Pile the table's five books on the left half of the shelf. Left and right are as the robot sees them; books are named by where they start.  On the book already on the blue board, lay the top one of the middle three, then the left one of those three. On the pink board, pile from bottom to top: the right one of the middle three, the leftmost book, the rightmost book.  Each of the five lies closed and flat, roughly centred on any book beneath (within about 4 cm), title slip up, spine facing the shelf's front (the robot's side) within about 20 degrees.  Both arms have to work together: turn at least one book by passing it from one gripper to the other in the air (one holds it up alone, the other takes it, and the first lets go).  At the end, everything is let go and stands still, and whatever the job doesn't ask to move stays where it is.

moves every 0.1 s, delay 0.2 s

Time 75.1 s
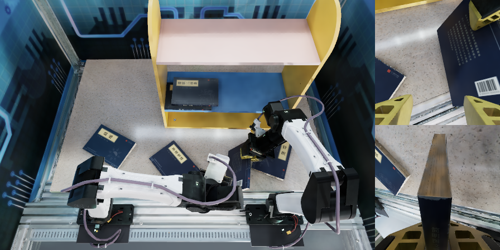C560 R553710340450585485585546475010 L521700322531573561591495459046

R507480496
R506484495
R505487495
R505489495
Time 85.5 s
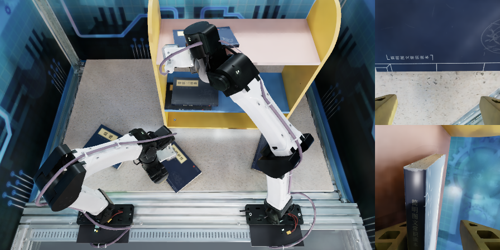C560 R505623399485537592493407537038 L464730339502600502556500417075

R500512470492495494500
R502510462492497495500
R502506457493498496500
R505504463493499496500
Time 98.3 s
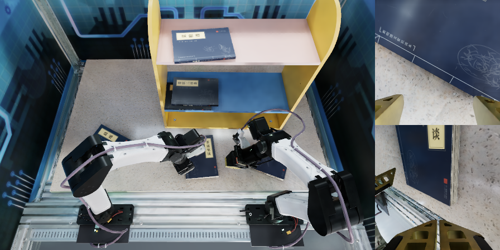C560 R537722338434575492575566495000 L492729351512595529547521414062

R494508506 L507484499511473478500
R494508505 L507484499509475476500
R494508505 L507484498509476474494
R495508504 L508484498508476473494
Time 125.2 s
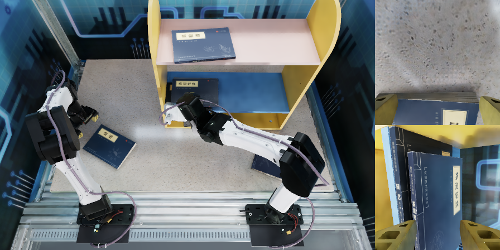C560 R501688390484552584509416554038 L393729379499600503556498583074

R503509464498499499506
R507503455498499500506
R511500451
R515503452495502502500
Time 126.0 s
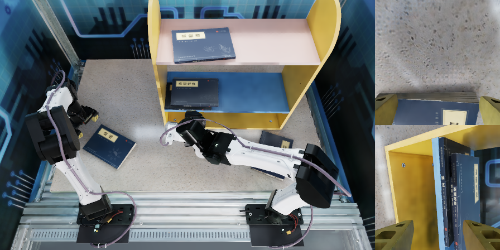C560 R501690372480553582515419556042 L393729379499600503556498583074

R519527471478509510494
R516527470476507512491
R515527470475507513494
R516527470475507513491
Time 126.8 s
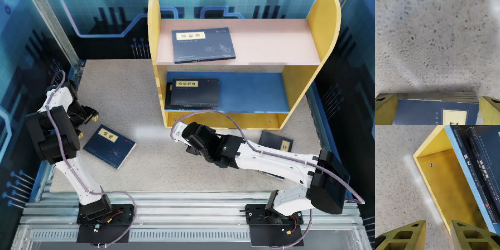C560 R506695363473567569551449569019 L393729379499600503556498583074

R515525470474507514495
R515525470474507514494
R515525470474507514500
R514525469474507513494
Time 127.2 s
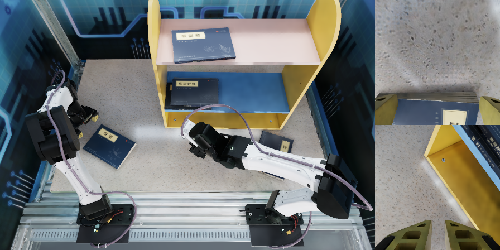C560 R508698359466572561566472570008 L393729379499600503556498583074

R513524470473508512500
R512523470473508511500
R513523470472509510500
R515524468471509508500
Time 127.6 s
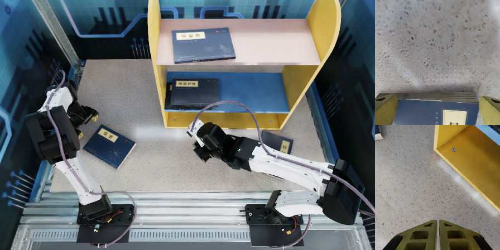C560 R511701356458575552575497566000 L393729379499600503556498583074

R515524467470509508500
R516525467469509507500
R516525466469509507500
R516525466469509507500
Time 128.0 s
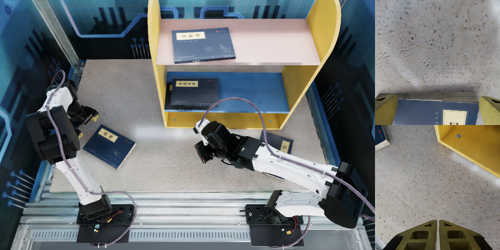C560 R512704353453577543582520554000 L393729379499600503556498583074

R515524465469509508500
R515523465469509508500
R514521464469509508500
R513520464469509508500
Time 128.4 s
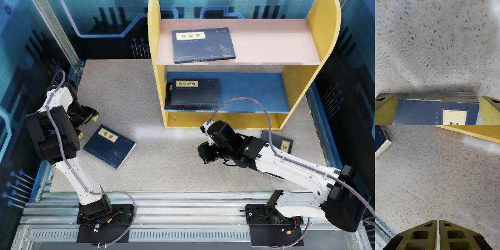C560 R514708349448579532584540537000 L393729379499600503556498583075

R513520464469508508500
R513519465470508508500
R512518467472506507500
R509515469476505507500
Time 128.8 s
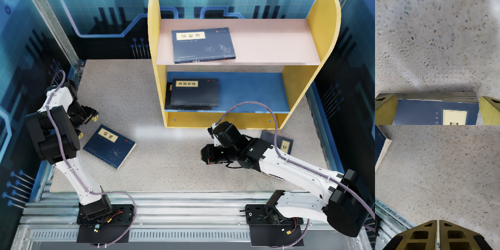C560 R516711344443579523582555517000 L393729379499600503556499583075

R508513470477504507500
R507512471478504507500
R506510473479504508500
R504508476483502506500
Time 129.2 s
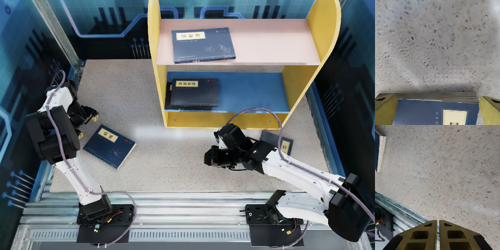C560 R518714340438577515578562498000 L393729379499600503556499583075

R503507479487500504500
R502505481490498502500
R503506482492497501500
R504507482493496501500
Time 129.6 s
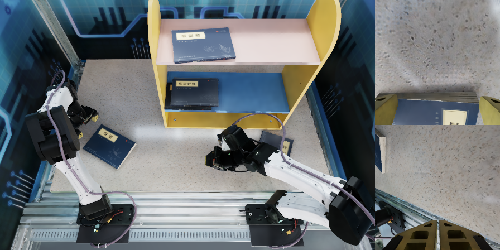C560 R519715338435575511574566487000 L393729379499600503556499583075

R504507483493496501500
R504506485494496500500
R503504489495497499500
R504504492496498499500
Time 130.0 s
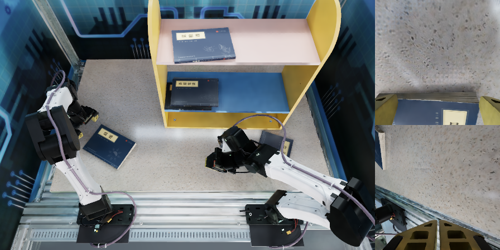C560 R519716336433574508573567486000 L393729379499600503556499583075

R504504494497499498500
R504504496
R503503498
R502502499
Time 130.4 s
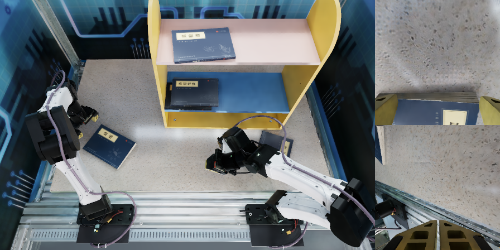C560 R519716334433574504573567485000 L393729379499600503556499583075

hold
hold
hold
hold
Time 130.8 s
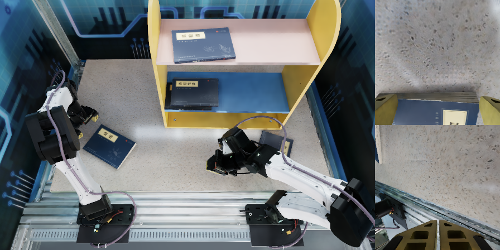C560 R519717333434575503573566484000 L393729379499600503556499583075

L499508499
L499517497
L499524498
L499525501
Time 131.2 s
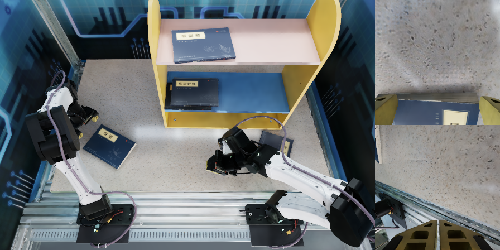C560 R520717333434575503574566485000 L393730379499600502556499583075

L499523504
L499522505
L499519504
L499516504
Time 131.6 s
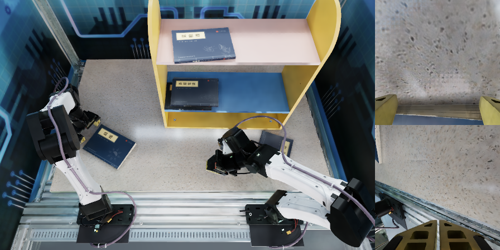C560 R520717333434575503574566485000 L394736377499600502556499583075

L500513503
L502510501
L505509499
L507508497
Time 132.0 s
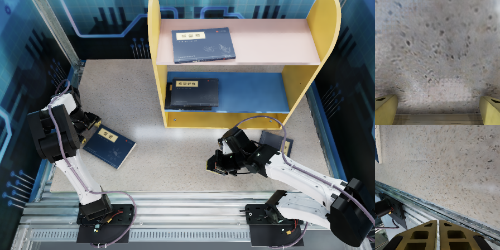C560 R520717333434575503574566485000 L394738377499600503556499583075

L521507493499506500500
L534506488499512500500
L537506488498513500500
L542505485497516498500
L541504483496516497500
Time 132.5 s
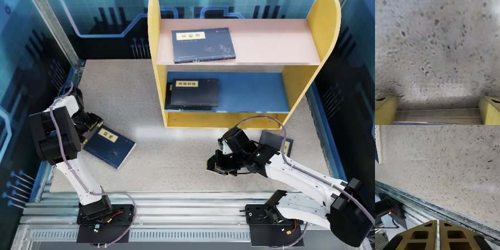C560 R520717333434575503574566485000 L397738377496600505560498580075

L540504481496516497500
L532501483496512497500
L528498484497511497500
L524498484497509497500
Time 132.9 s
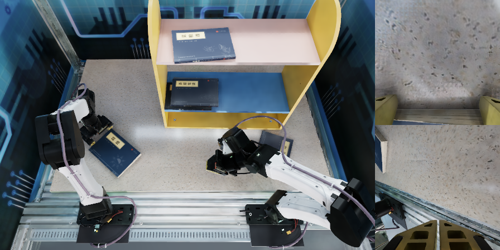C560 R520717333434575503574566485000 L406738374495600505571500570075

L524498484497510497500
L522500486497509497500
L519501487497508498500
L517502487497507498500
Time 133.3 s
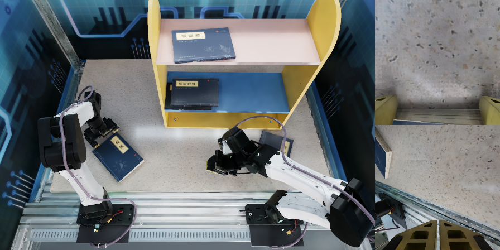C560 R520717333434575503574566485000 L411738371497600505576499565075

L517502487497507498500
L517502487497507498500
L517502487497507498500
L515502489497506498500
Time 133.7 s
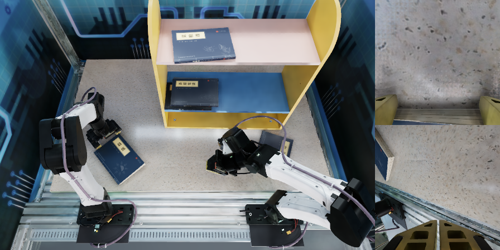C560 R520717333434575503574566485000 L413738370497600505579499561075

L512502490497504498500
L510501491497503497500
L510501491497503497500
L500500500500500500500
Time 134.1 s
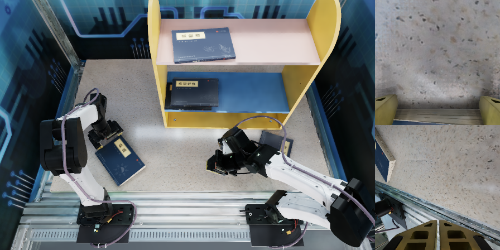C560 R520717333434575503574566485000 L414738369497600505581499559075

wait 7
L497489499500504500500
L493478497500509500500
L493476493499516500500
L493475489499521501500
L493479488500524501500
L494483486500527501500
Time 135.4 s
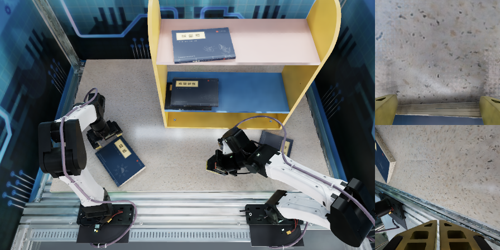C560 R520717333434575503574566485000 L414736368497600505586500551075

L494487483499528501500
L495491479497529501500
L495492478497529500500
L495492479498529500500
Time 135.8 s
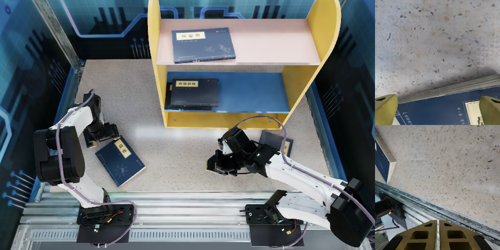C560 R520717333434575503574566485000 L411732365497600506596501528075

L495491479498529500500
L496491480499530501500
L496492480499530500500
L496492479498530500500
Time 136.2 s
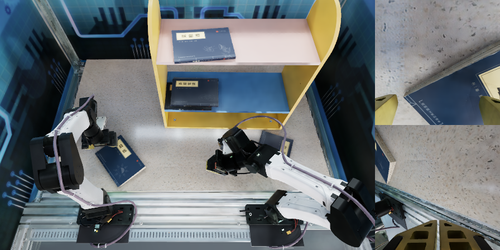C560 R520717333434575503574566485000 L409731360498600505600502501075

L496492480498529500500
L497492480498530500500
L497493479498530500500
L497493478498530500500
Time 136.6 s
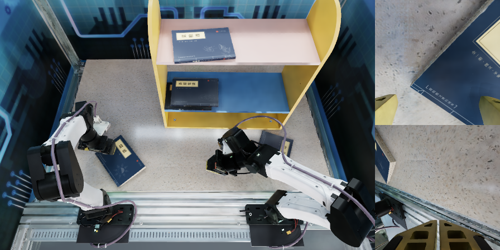C560 R520717333434575503574566485000 L408729356498600505596503473075

L497493478498529499500
L497493479498529499500
L497494480498529499500
L499495481498527499500
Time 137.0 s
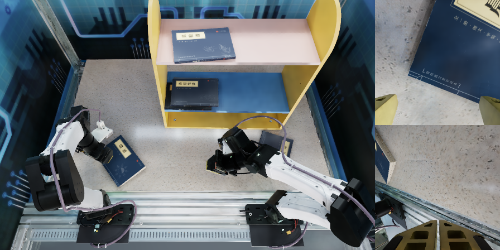C560 R520717333434575503574566485000 L407728352499600504585503447075

L500496483498522499500
L500499486498517499500
L500501488498513499500
L500503489498511499500
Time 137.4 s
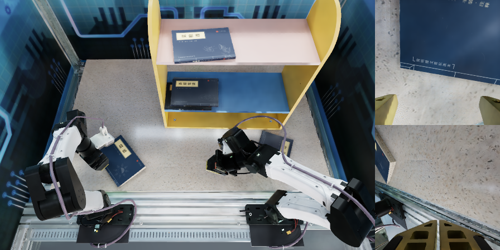C560 R520717333434575503574566485000 L406728349499600504570504428075

L500504491499510499500
L499503494500509499500
L499500497501506499500
L498498501502503500500
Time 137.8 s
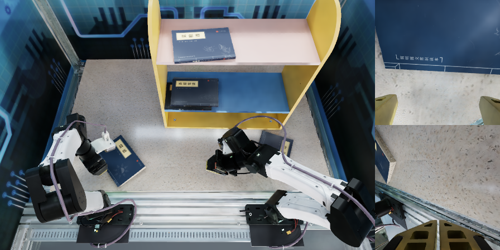C560 R520717333434575503574566485000 L406730345500600501561501421075

L499497503
L499497503
L499497503
L499497503
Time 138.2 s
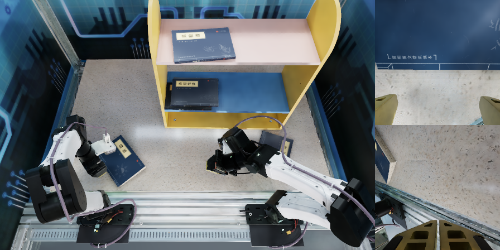C560 R519717333434575503574566485000 L406730345500600500558500419075

L499497503
L499498503
L499499502
L499499502
L499499502
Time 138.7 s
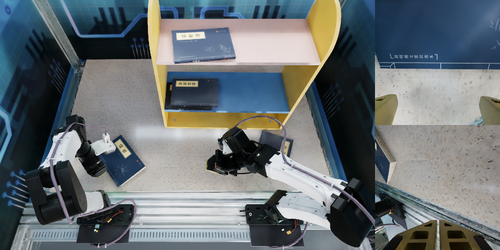C560 R519717333434575503574566485000 L406730345500600501558501419075

L500499502
L500499502
L500499502
L500499502
L500499502
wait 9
L499507500
L500517499
L501525498
L503533494
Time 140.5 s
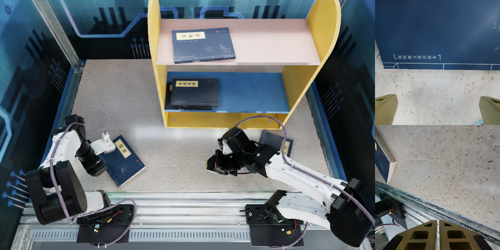C560 R519717333434575503574566485000 L406730346500600503558503419075

L503532493496501499500
L503527495
L502522496
L503519494
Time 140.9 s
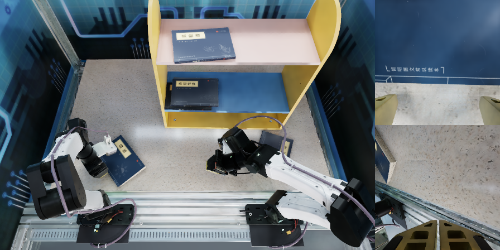C560 R519717333434575503574566485000 L406736347500600504558503419075

L504517492
L506514491497500499500
L508511492496500499500
L511509494496500498500
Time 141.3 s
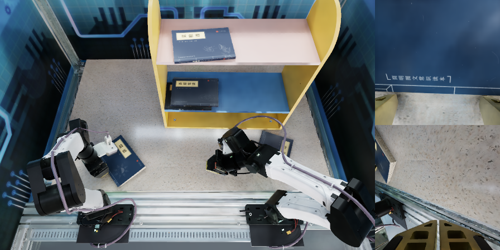C560 R519717333434575503574566485000 L405738348499600505558504419075

L515507503496507498500
L518506511497513498500
L519505518497519498500
L520503521498522498500
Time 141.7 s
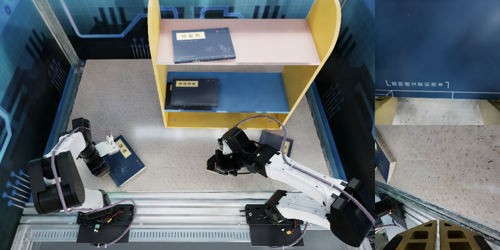C560 R519717333434575503574566485000 L407738349499600504555504417075

L521503521498524498500
L522504520498525499500
L523507518498525499500
L524509516497526499500
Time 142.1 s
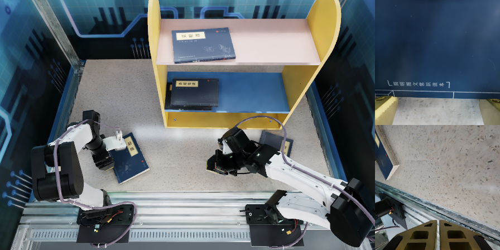C560 R519717333434575503574566485000 L413738357500600504537504407075

L525509515498526499500
L526509514498526499500
L528510512498526499500
L529512510497526499500
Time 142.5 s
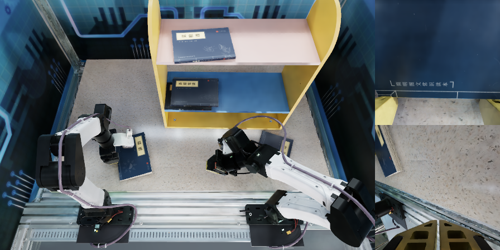C560 R519717333434575503574566485000 L421738365500600504514504401075

L530511508497526499500
L531510505496526499500
L537511498496519499500
L543511491496512499500
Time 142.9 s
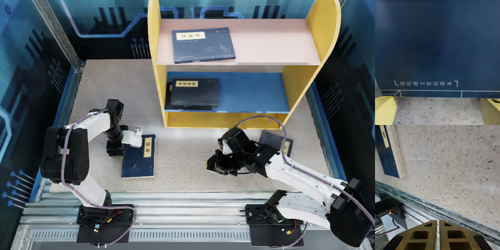C560 R519717333434575503574566485000 L430738371500600505489505401075

L533511488495506499500
L533511485495501499500
L535510485495498499500
L530509486495498499500
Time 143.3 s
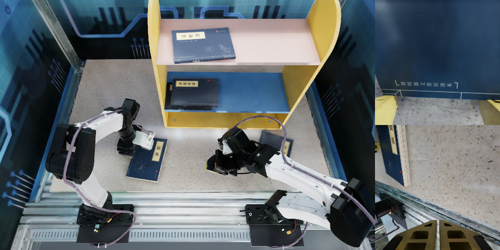C560 R519717333434575503574566485000 L443738371501600506474506404075

L531511486494498499500
L526512487495496500500
L527512487495497500500
L521511487495497500500
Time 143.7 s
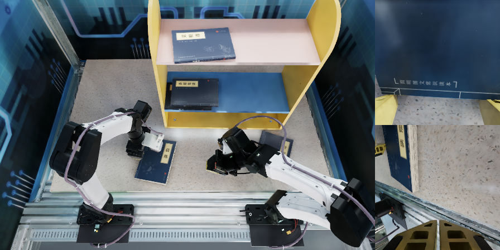C560 R519717333434575503574566485000 L452738370502600506473506404075

L516512488495497500500
L514511489495497500500
L516511489495498500500
L515513489495498500500
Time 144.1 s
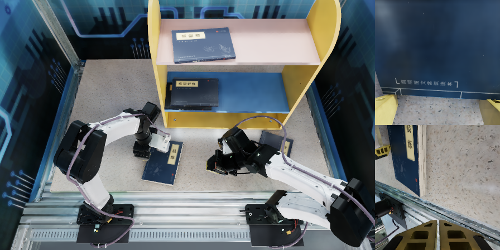C560 R519717333434575503574566485000 L459738368502600506474506404075

L513512489495498500500
L511512490495498501500
L512512490495499501500
L512512490495499501500
